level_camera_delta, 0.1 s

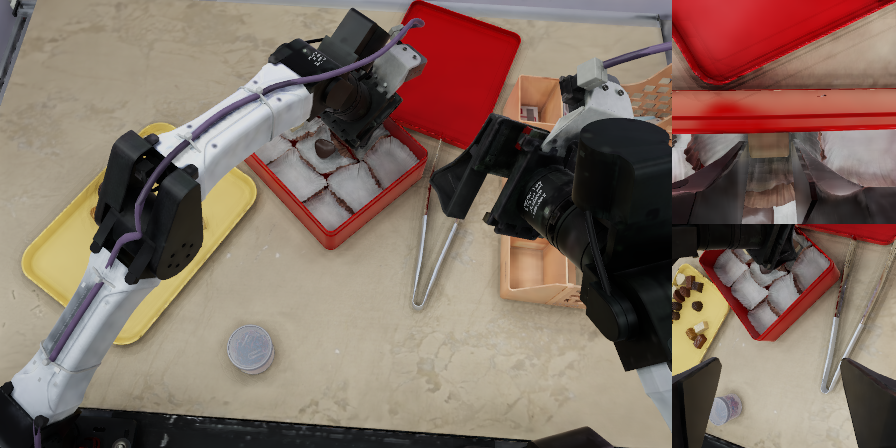R 154 545 274, -28 56 78, 90 43 2, 87. L 41 786 484, 38 87 33, 66 0 -76, 32. Camera 808, 1 92 39, 100 -1 0

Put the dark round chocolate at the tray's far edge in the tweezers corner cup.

R500500500 L502430503511500492499
